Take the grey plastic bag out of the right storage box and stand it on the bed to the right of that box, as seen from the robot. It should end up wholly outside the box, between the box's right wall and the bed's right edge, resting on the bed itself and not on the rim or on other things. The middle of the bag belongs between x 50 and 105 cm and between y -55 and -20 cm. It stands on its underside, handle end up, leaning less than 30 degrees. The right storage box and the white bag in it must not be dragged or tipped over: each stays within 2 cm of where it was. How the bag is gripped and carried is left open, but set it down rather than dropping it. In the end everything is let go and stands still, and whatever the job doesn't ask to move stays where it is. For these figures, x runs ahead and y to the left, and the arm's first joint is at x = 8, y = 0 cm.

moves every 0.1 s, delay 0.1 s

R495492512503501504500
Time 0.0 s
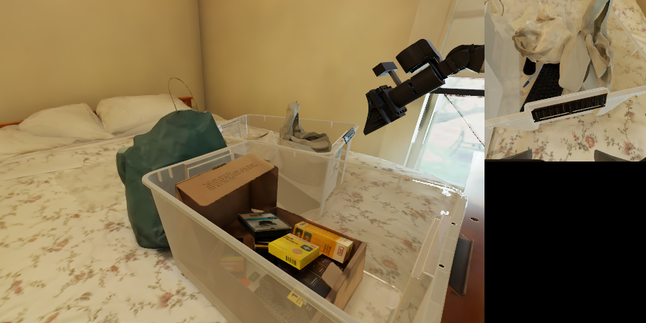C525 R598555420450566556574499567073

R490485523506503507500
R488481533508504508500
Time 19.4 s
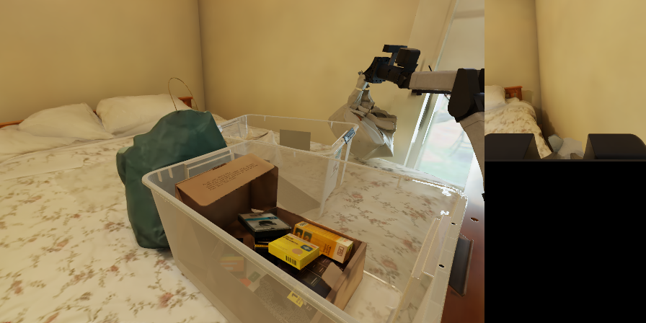C525 R634528528467487594594501533011

R493535516497497498490
R492530515498498498490
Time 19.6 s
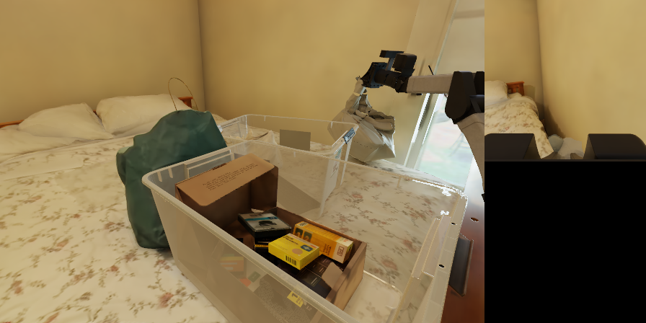C525 R633534530466489593594502534011

R493521512
R492517511
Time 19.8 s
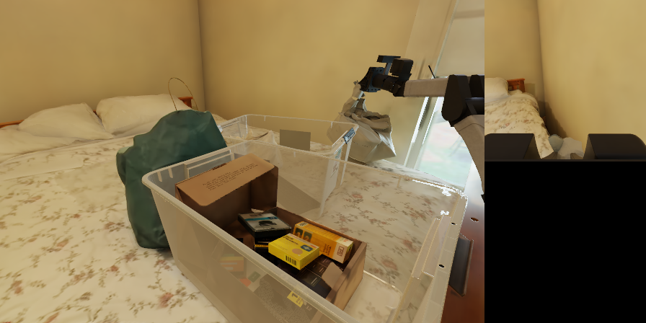C525 R633538532466490594594502534011

R492513511
R492513511502499499490
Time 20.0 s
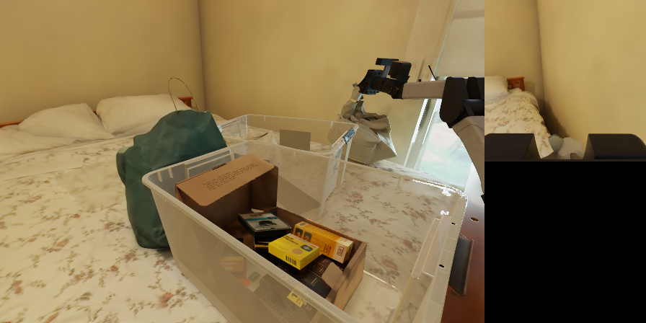C525 R633539533466490593594502535011

R491514510
R490517509
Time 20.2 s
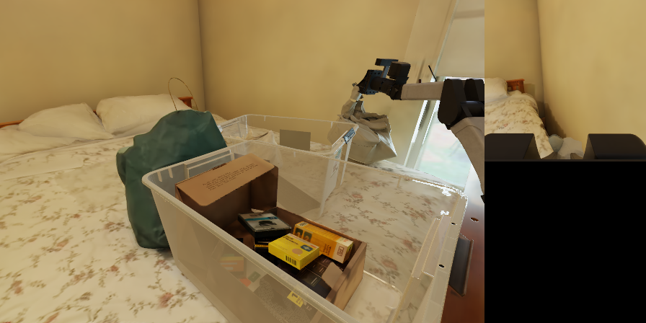C525 R633538534466487593594501535011

R489519509
R488521510
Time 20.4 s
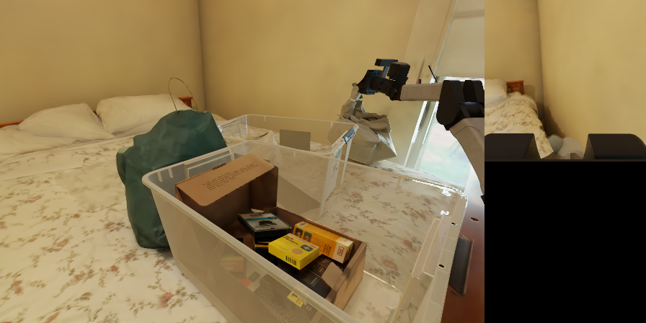C525 R633538535466487593594501535011

R487524510499499499490
R486526510
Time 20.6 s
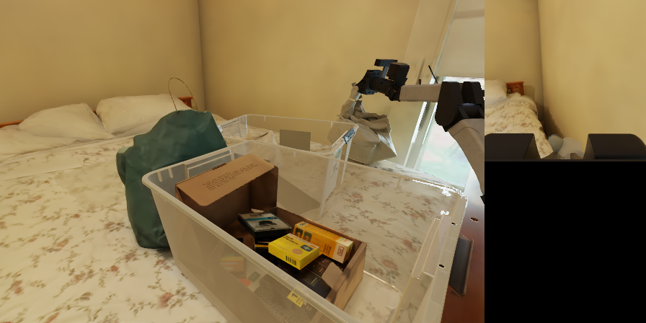C525 R632538536466485593594501535011

R487526508497499499490
R488526507496499499490
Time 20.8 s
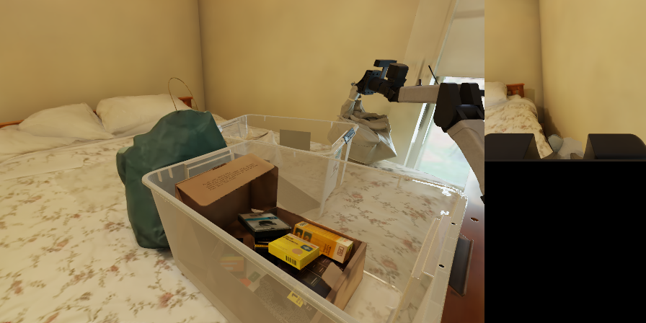C525 R632538536465484592594500535011

R489526507496500499490
R489526507496500498490
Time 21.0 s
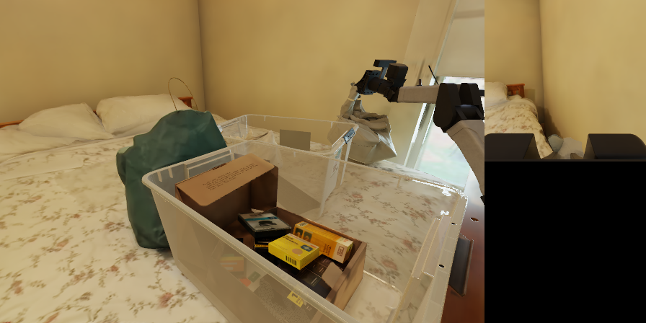C525 R632538536465484592594500535011

R490526507496500498490
R490526506496500499490
R492525505495500499490
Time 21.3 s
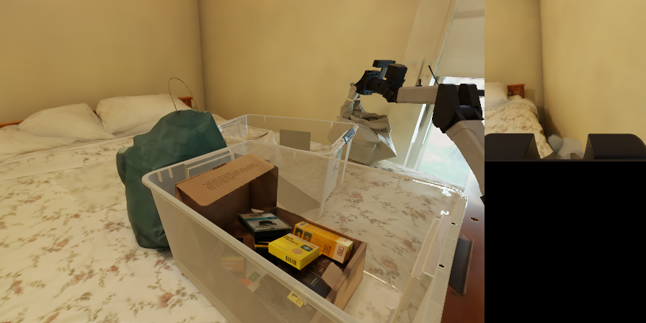C525 R631539537465484592594500535011

R495521504496500499490
R498514503497500499490
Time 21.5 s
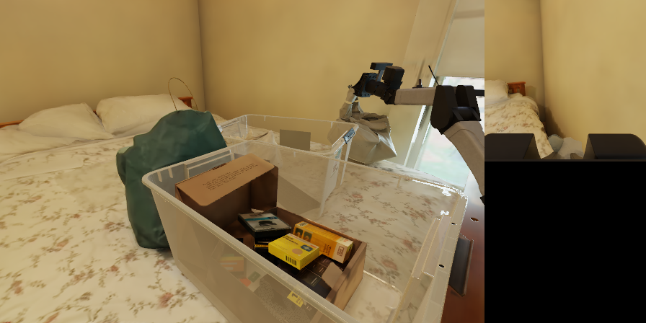C525 R629543538465486593593501536011

R501507501
hold
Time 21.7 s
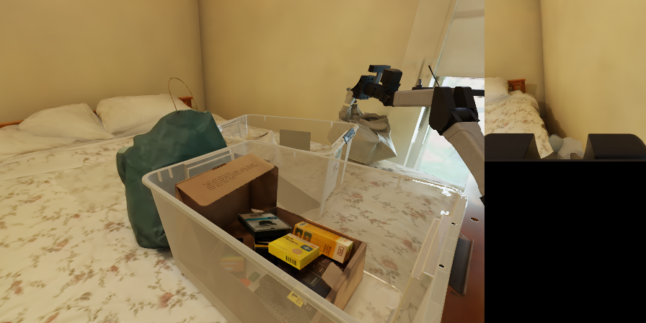C525 R629545538465488593593501536011

R501498500
R501498500
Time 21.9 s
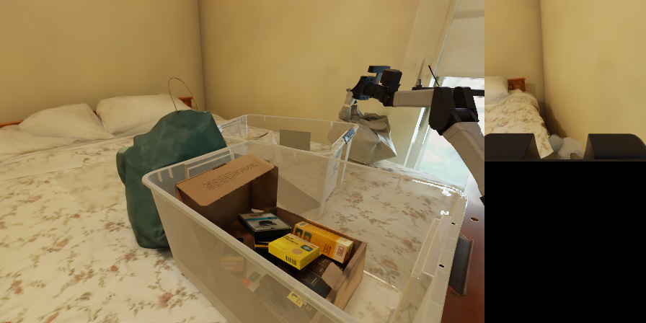C525 R629545538465488593593501536011

R501497499
hold
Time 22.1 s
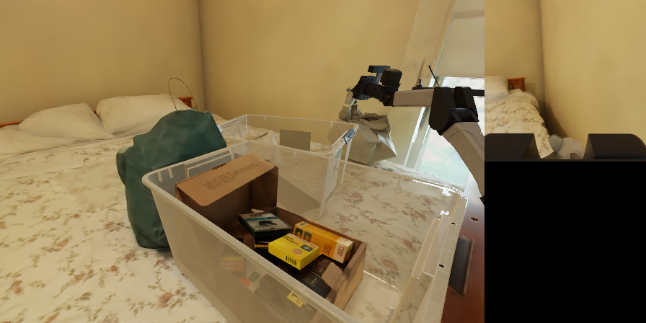C525 R629545538465488593593501536011

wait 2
R501499500500500500540
R501500500500500500540
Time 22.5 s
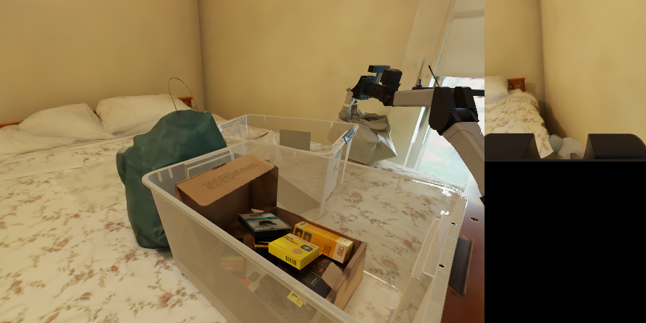C525 R629545538465488593593501536016

R501500500500500500540
R501500500500500500536
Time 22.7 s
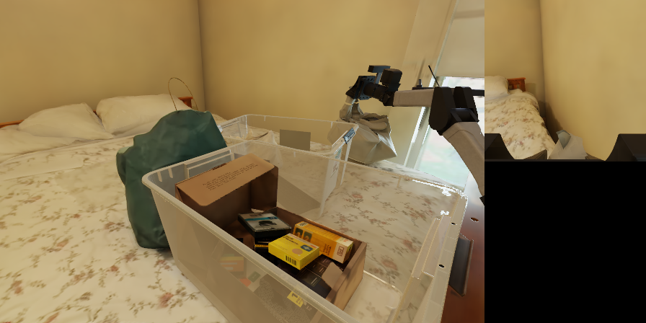C525 R629545538465488593593501536057

R501500500500500500517
R501500500500500500509
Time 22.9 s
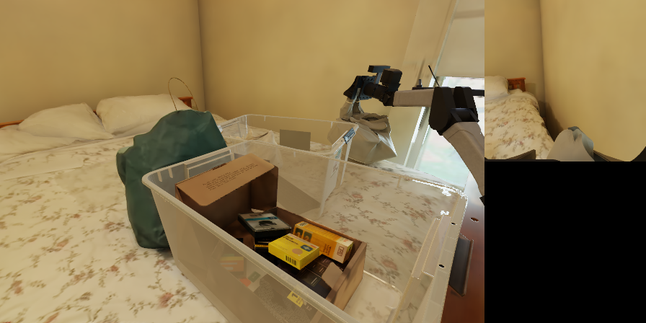C525 R629545538465488593593501536075

hold
hold
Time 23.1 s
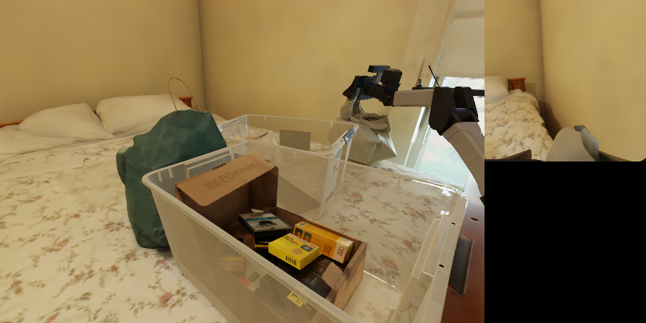C525 R629545538465488593593501536074

hold
R505497490499501499500
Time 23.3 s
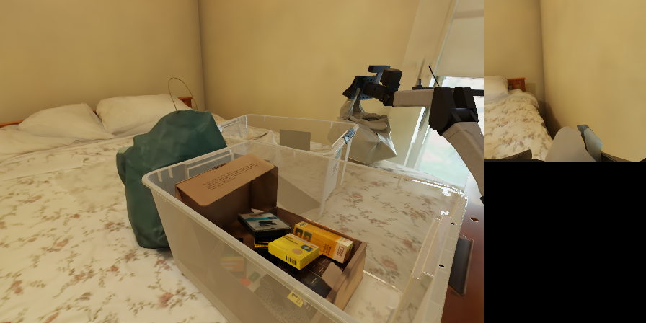C525 R629545538465488593593501536074

R509496480497501499500
R512490469496502498500
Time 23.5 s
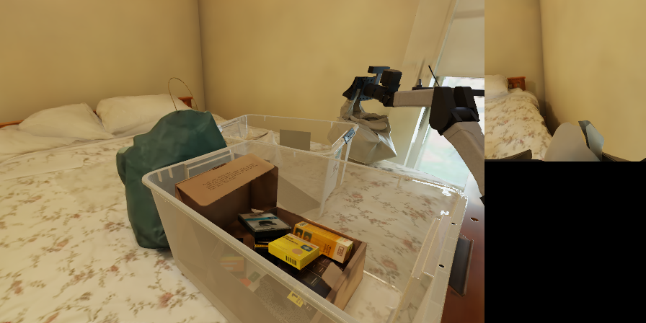C525 R629550536465493593593502535074

R512470461499503498500
R513453459502504498500
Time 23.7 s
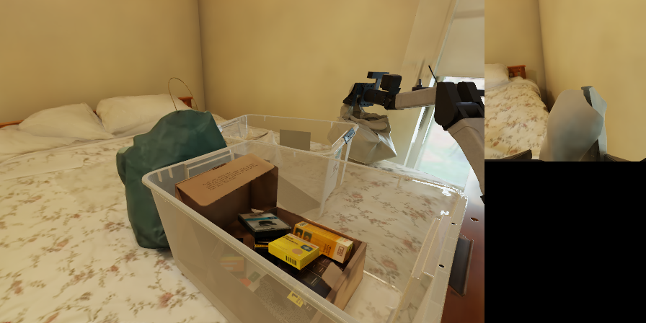C525 R629554531465500594594503535074

R513448463503505498500
R512457469502506498500
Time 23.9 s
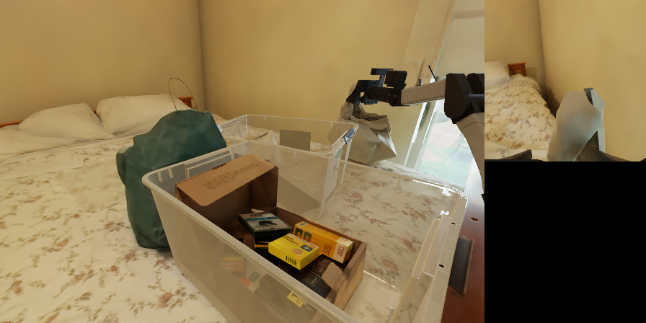C525 R630546525466499594594502534074

R510474478501505498500
R508487482499505499500
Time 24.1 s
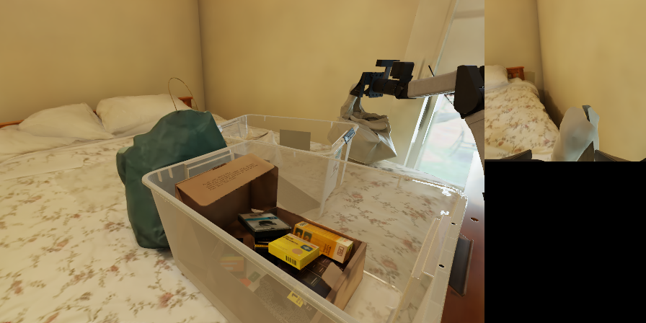C525 R632540522468498595595501532074

R506493484497504499500
R506491483498504499500
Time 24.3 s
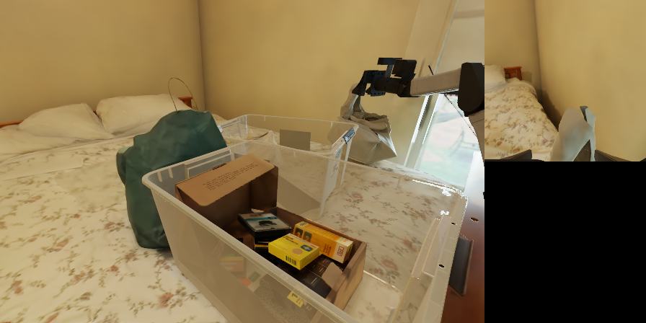C525 R633542520470502595595501530074

R505482483500504499500
R504477482501503499500
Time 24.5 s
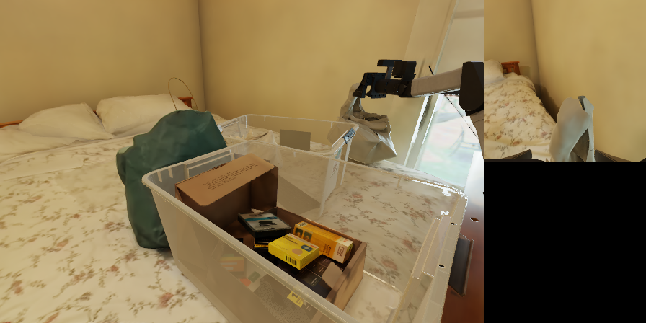C525 R633543519471503596596502529074

R503476482502503499500
R501479483501503499500
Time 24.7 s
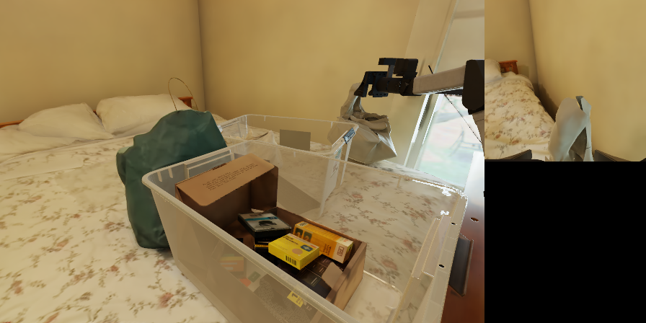C525 R634542518472504596596501528074

R500483484
R499486487
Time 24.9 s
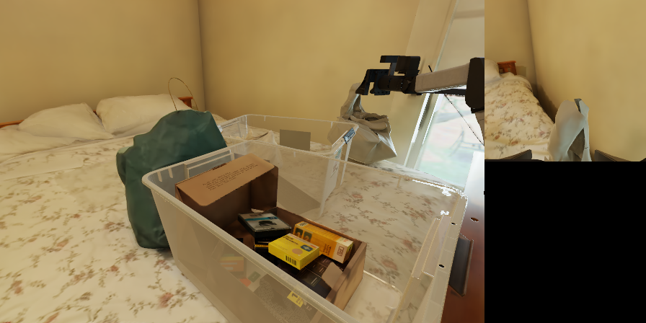C525 R635540516474504596596501526074

R497488489
R497489490
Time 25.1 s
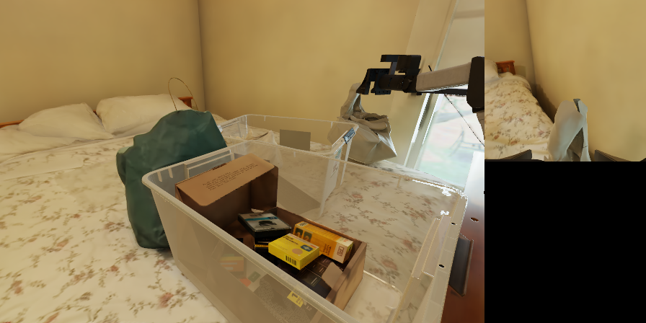C525 R635540516474504597597501526074

R497488490
R497488490
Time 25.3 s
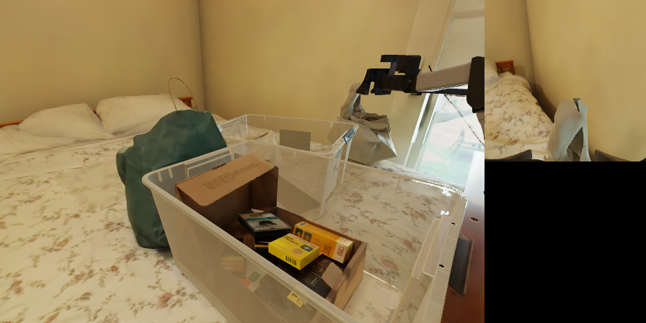C525 R635540516474505597597501526074

R497487490
R497487492
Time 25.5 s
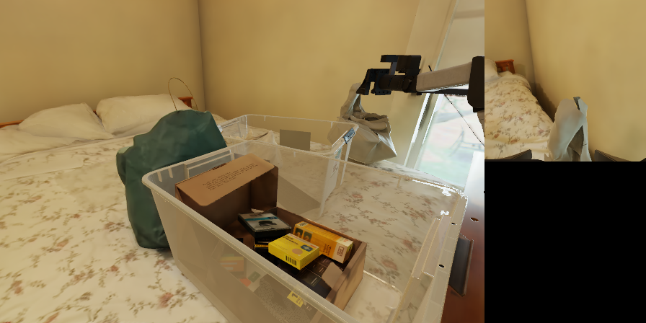C525 R635540515475505597597501525074

R498490495
R500497498
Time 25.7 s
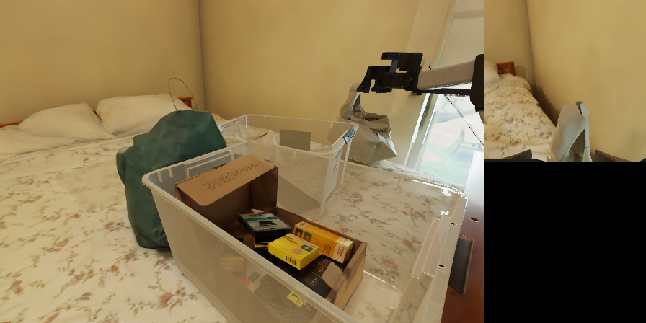C525 R634536514474503597597500526074

R501504501
R501506501
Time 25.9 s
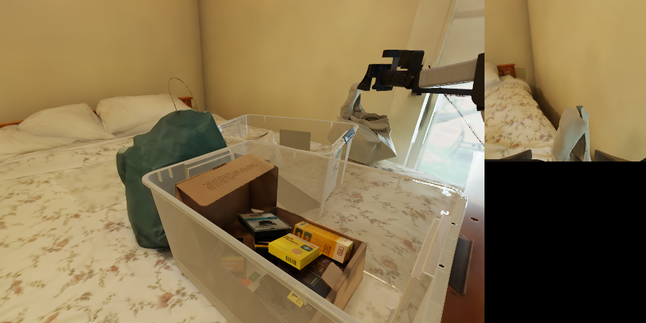C525 R634535513474502597597500526074

R500505501
R500504502
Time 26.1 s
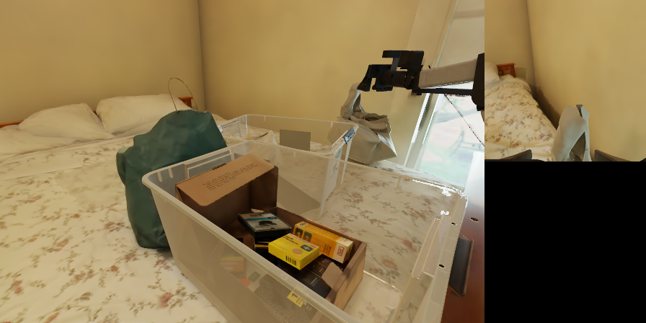C525 R634536513474503597597500526074

R500503502
R500503502
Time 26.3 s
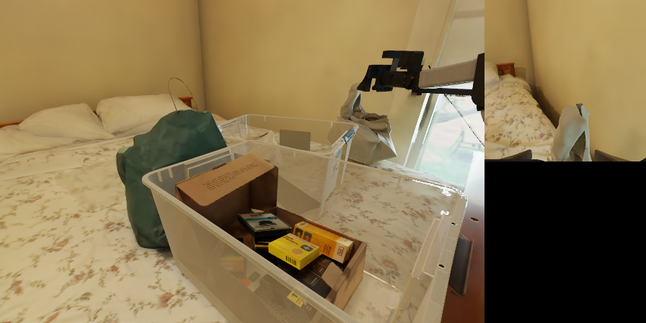C525 R634536513475503597597500525074

R500502502
R500502501
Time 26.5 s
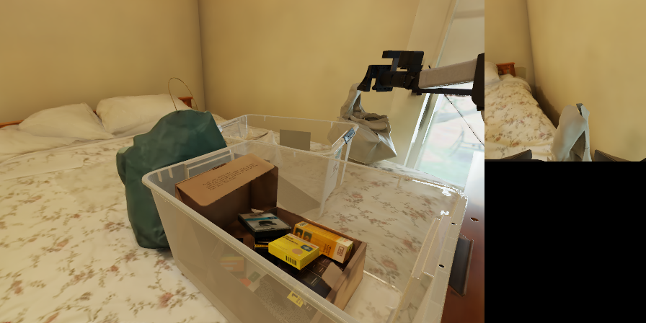C525 R634536513475503597597500525074

R500502501
R500502501
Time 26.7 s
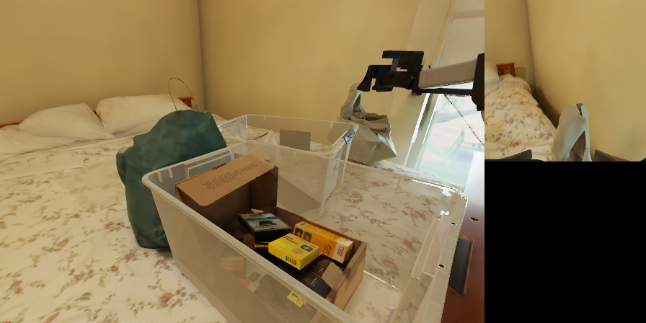C525 R634536513475503597597500525074

R500502501
R500502501
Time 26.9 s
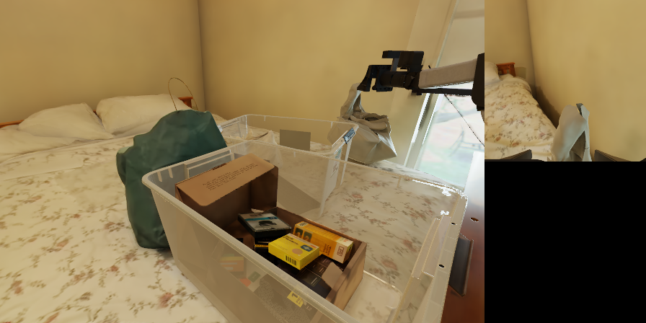C525 R634536513475503597597500525074

R500502501
R500502501
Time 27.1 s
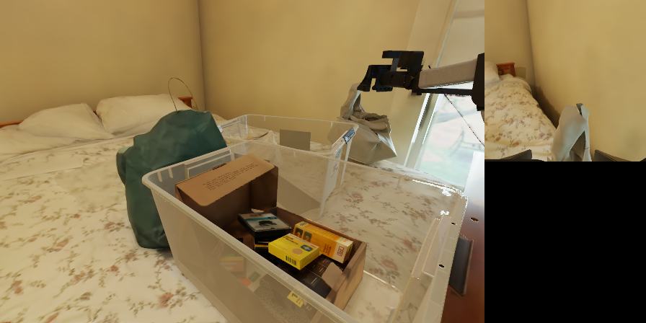C525 R634536513475503597597500525074

R500502501
R500502501
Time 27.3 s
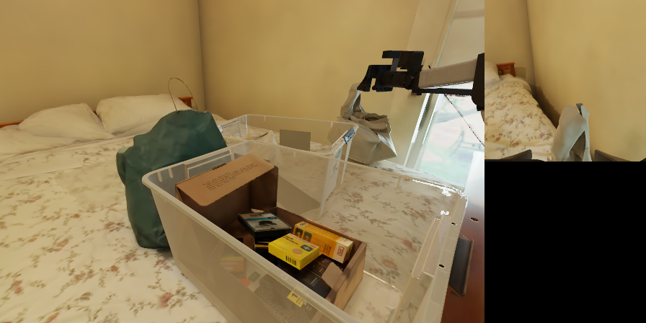C525 R634536513475503597597500525074

R500502501
R500502501
R500502501
R500502501
R500502501
hold
R500502501
done
